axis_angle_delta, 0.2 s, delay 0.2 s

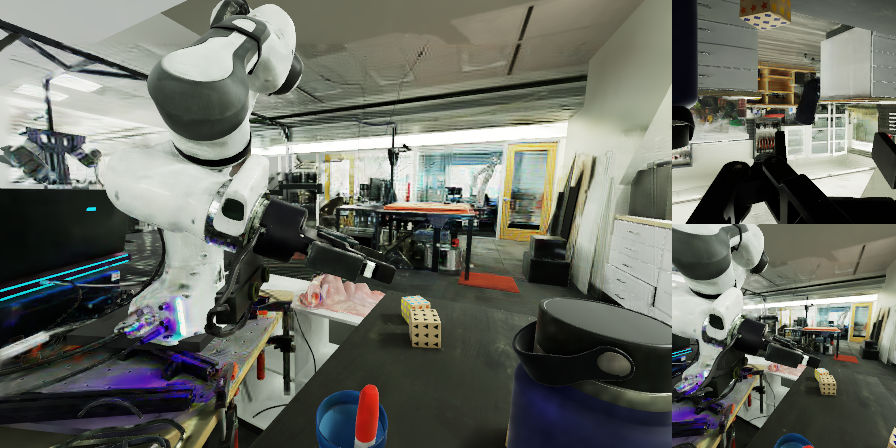R 376 -188 219, 94 11 -34, -11 99 1, 66. Camera 344 -537 316, -8 99 -12, 100 8 1

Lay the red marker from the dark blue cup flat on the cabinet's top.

position: -5.1 -5.9 -1.5; rotation: -0.18 0.72 -0.67 2.9
